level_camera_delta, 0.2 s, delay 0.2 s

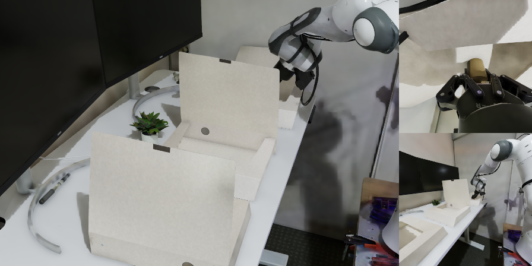R 257 711 1538, -44 86 24, -47 0 -88, 53. Camera 745, 0 50 87, 100 -1 0

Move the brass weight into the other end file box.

R499501499500500500516
